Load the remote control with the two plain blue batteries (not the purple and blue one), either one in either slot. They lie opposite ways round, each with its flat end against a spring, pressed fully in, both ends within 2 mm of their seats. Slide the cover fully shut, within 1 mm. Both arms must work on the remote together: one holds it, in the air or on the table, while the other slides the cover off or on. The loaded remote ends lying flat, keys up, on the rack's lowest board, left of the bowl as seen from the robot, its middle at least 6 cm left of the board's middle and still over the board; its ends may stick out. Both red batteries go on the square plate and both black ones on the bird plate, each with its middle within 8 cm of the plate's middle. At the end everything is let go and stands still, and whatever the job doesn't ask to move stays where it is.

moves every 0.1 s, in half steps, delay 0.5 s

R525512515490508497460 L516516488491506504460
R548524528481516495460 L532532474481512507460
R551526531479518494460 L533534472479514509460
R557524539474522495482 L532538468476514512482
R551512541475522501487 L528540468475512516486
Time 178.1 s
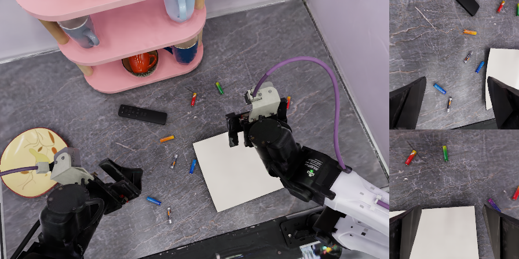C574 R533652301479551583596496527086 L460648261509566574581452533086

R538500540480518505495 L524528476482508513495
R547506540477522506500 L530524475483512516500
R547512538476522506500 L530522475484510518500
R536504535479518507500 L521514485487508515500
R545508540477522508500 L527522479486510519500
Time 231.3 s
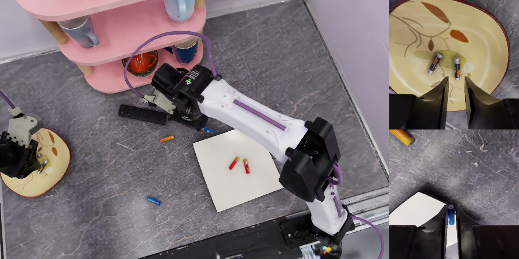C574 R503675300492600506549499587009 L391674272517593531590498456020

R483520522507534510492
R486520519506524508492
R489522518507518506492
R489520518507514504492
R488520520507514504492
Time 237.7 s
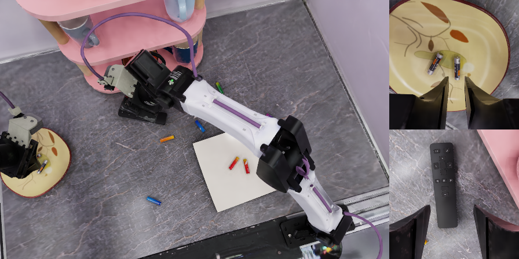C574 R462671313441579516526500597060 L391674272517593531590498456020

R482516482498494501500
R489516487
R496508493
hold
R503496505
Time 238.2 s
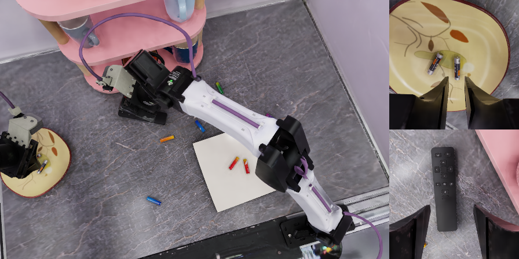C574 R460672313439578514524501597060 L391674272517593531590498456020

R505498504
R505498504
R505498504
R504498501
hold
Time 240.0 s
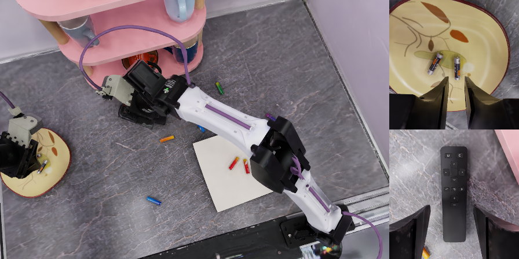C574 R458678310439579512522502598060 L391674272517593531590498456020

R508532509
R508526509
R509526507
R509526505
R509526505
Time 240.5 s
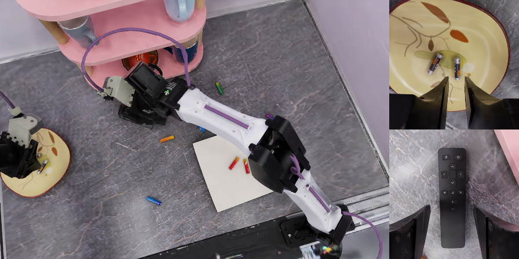C574 R458680311438578513522501598060 L391674272517593531590498456020

R509526505
R509522505
R508520502
R504514499
R501506496
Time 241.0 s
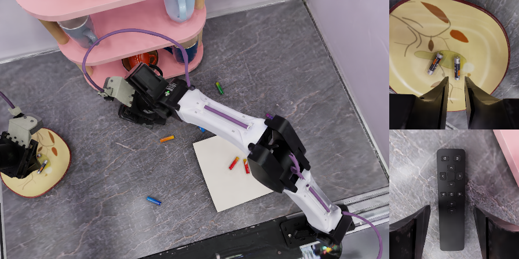C574 R458681311438577513522501598060 L391674272517593531590498456020

R497498497
R497496497
R497496497
R499496498
R498496499
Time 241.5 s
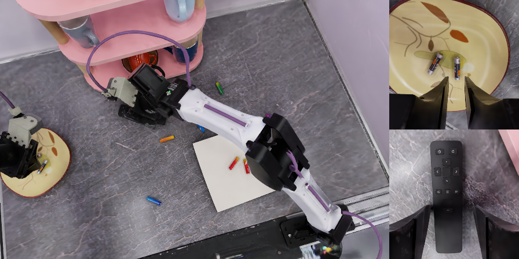C574 R459684312439578513522501597060 L391674272517593531590498456020

R498496499
R498496499
R498496499
R498496499
R498496499
R498496499500500500460
R498496499500500500460
R498496499500500500460
R498496499500500500463
R500496500500500500463
R499496502500500500463
R500476500503496505490 L523494500507488496539
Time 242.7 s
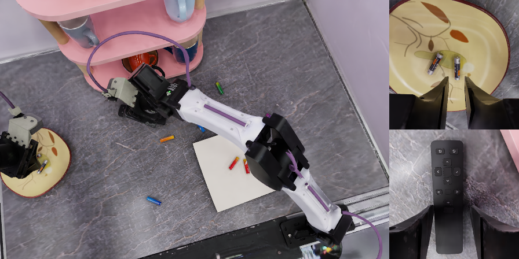C574 R459684312439578513522502597038 L391674272517593531590498456020

R501454498506492508490 L548486501515476490539
R504438493514480516490 L566478500523464484529
R509424490522472525490 L576464505531458480500
R514412487528466533490 L572454516538456477500
R510398494536464541490 L569456520539456474500
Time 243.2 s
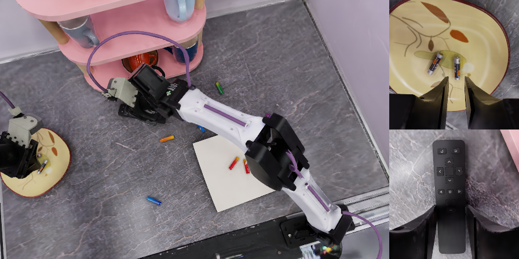C574 R459684312439578512522502598038 L391674272517593531590498457030

R506396502541464545490 L572462518536458469500
R506400500543462546490 L574464519537460465500
R505406495546462544490 L573462521536462460500
R509410492548464545490 L574460519537464458500
R512414489548464543490 L573458521536468454500
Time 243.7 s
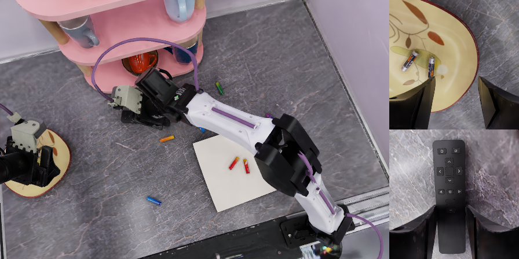C574 R463681307433574507508497600038 L404671269517588545597493477059

R513414489550466543490 L576458519535470452500
R513412489552466544490 L576456518533474449500
R516414488552466544490 L578456518531478449500
R516416486553468542490 L578454518530482446500
R519418485553468542490 L579452516530484446500
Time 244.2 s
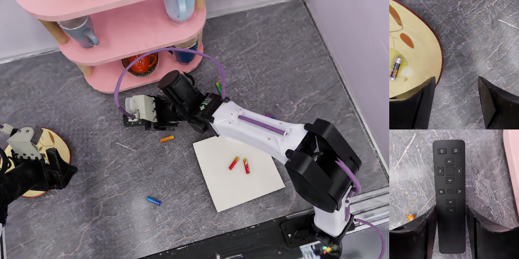C574 R468673303419559504489478597038 L417666269521575562597475497059

R521420483555470541490 L577452514527488443500
R523422479555470541490 L578450512527490443500
R524422480556472539490 L575448513525494443500
R525422478556472539490 L576450511523498442500
R527424477557474539490 L576448509521502441500
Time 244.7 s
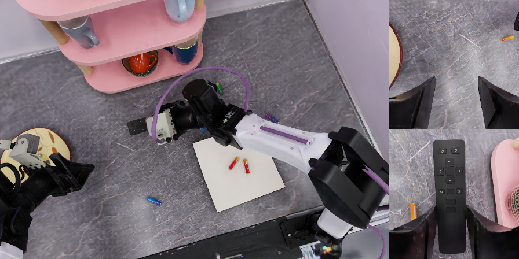C574 R473666299409543500478453586038 L431661269530559575585448506059

R528426475558474537490 L575446507519504441500
R530430473558476537490 L576442505519506441500
R530430473559476535490 L576440503516508442500
R532430474559478535490 L574440502514512444500
R533432472559478535490 L575442500512514443500
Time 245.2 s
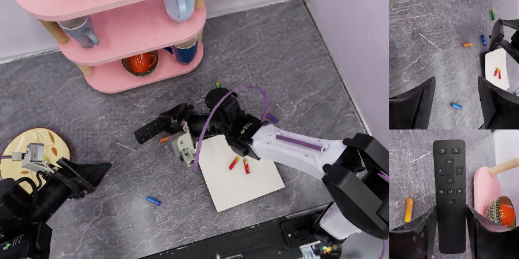C574 R479659294404526493476427564038 L446656269544539581560420506059

R525442478546484528490 L549454502512510460500
R525448478542486527490 L544456498510510463500
R524452480539488524490 L540452497511510468500
R528458481538488521490 L541458495509512467500
R523464486529492516490 L533470493509510476500
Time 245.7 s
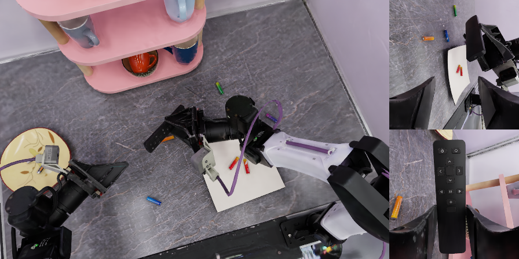C574 R483653291402514486482410540038 L459651269557522579533406503059

R520466487525494515490 L525470493508508479500
R521470485523496513490 L523470492509508482500
R521474485521496512490 L523472492509508484500
R522476490520496512490 L524480490506508485500
R519476491518496511490 L522480490506508487500
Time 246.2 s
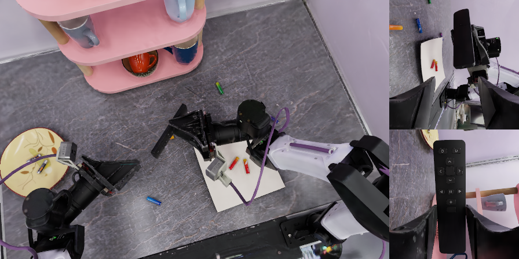C574 R486649288402506480490403520038 L467647269565510575513401503059

R521480491518498511490 L519480491508506488500
R520484489516498509490 L519482491508506488500
R517488492511500505490 L513486491507504490500
R514490496507500504490 L507486491508502494500
R513490498505502504490 L502486492509500496500
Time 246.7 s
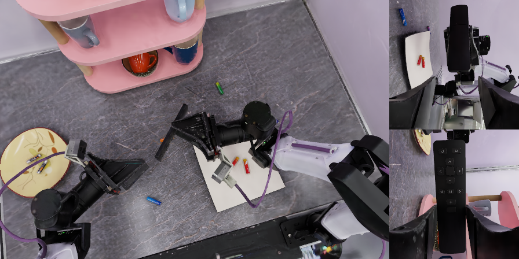C574 R487646286403502476495401510038 L471644269569504572503400503059

R513492499 L500488492509500498500
R513492499 L500492492508500500500
R510494501 L500494492508500500500
R506492500 L500494494506500500500
R502496501 L501494496
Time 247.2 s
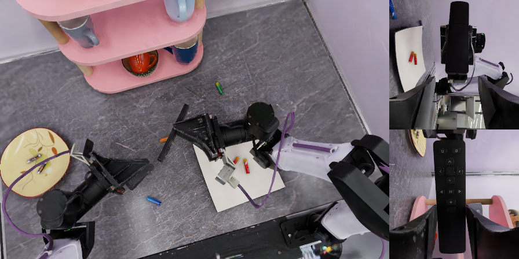C574 R488645285403501474498400504038 L473643269571501570498400503059

L501496498
hold
hold
hold
hold
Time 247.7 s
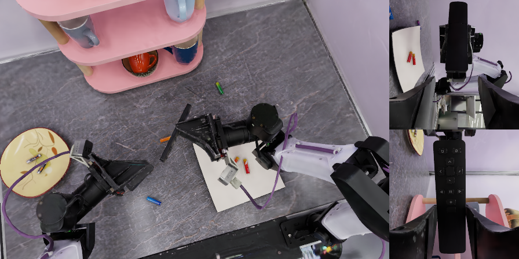C574 R490643285403500475500400502038 L473642268571498570497400500059

L516500515500500500500
L530498525
L532496532502498501500
L523486542508494500500
L514480546510490501500
L510482544510490501500
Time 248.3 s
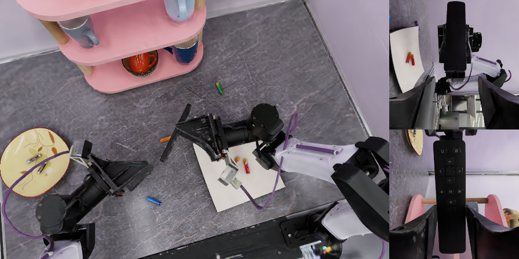C574 R490643285403500475500400502038 L475643268572498569497400500059

L509480540510490501500
L507480533510492501500
L505480533510492501500
L505480533508492500500
L507480533508492500500
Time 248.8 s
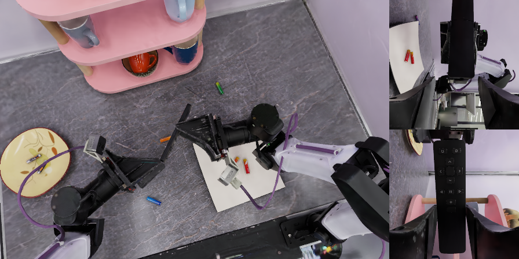C574 R490643285403500475500400502038 L481644271574499567497400502059

L507482533508492500500
L502484528508492500500
L499484525508492500500
L496482522508494500500
L496480520508494500500
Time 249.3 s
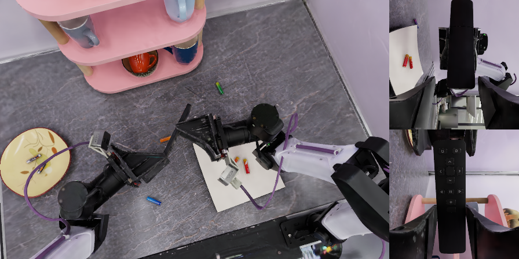C574 R490643285403500475500400502038 L483643273574498568497400500059

L496482520508494500500
L496482520508494500500
L496484515506494500500
L497490510
L499498504
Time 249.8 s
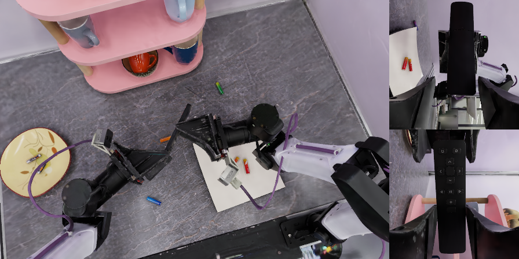C574 R490643285403500475500400502038 L484644274573498568497400500059

hold
hold
hold
hold
L500500500501502502460
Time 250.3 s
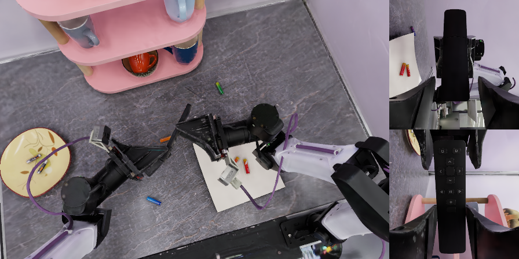C574 R490643285403500475500400502038 L484642277571496570497400498059

L500500500501502502460
L500500500501502502460
L501498498500502500463
L501498498500502500462
L501498498500502500462
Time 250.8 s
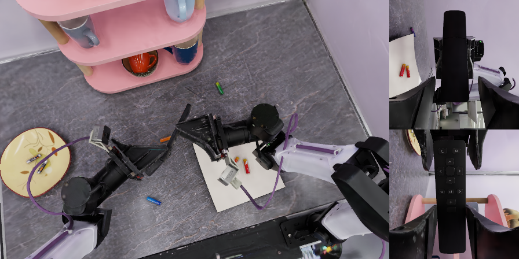C574 R490643285403500475500400502038 L484641277571496570497400497049

R500502500498500499519
R500502500498500499519
R500502500498500499518
hold
L501504496
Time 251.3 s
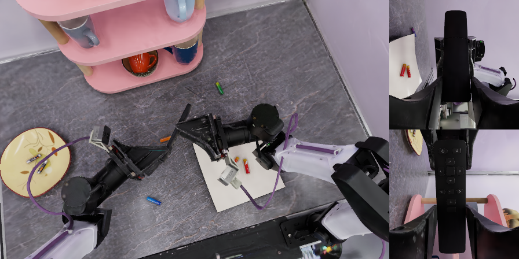C574 R490643285403500475500400502038 L484642277571496570497400497038

L501504496
L501504498
R522500504
R541500510
R560500515
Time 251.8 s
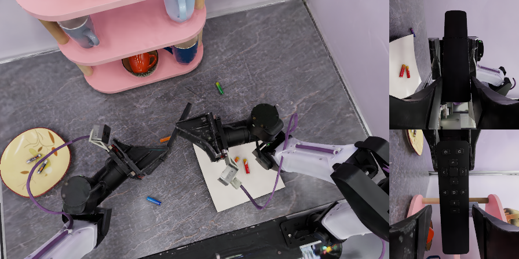C574 R490643285403500475500400503056 L484641277571496570497400497038

R568490515
R546488501490500497500 L494514498489492503490
R519486483477498492500 L490532499474486505490
R498486472466500488500 L487550494461482512490
R493494473457502484500 L484566491452478515490
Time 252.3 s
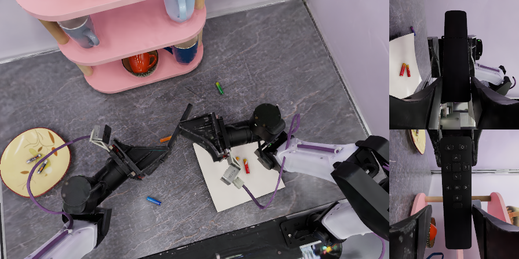C574 R494646287403501476498400505056 L484642277572497569498400498038

R490506476450506479500 L488580482447476524490
R492512483446510478500 L491592474444476530490
R492514485446512476500 L495594465444474536490
R492510485446512476500 L495592459447474541490
R493510488448514477500 L496588457451476548490
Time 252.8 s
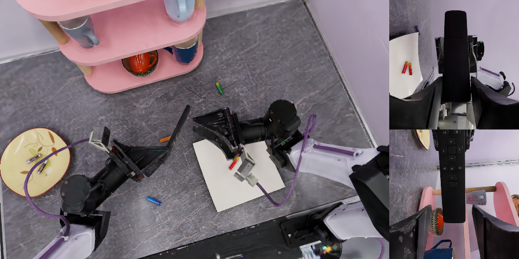C574 R499645286403502478494402517056 L483643276569505572500400507038

R491504487448514477500 L493578459456476552490
R488498490450516478500 L492566462463476556490
R486492492452516480500 L490558462469478558490
R485486496455516481500 L486554461474478561490
R485484496455518481500 L482552460478480564490
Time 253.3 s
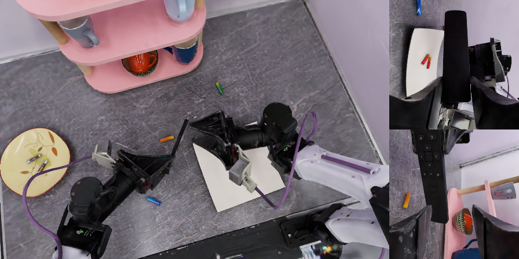C574 R498649283402510482482414548056 L486652270558535573515406532038

R485482494455518481500 L480546461483480566490
R486480492458518480500 L477540462490482566490
R486480492458520480500 L473538465493482567490
R485480494460520480500 L471540469498482566490
R488478497472516488500 L466532482498482551490
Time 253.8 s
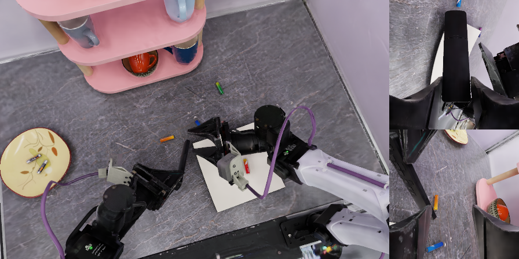C574 R497653280403520486476437574056 L491660261541560569539421546038

R488476499474514488500 L465526486503482549490
R488474499477514492500 L463518490506484543490
R484468499479512492500 L468520487506486543490
R484466499488508497500 L472516490505488535490
R485468500490508497500 L469516493505486533490
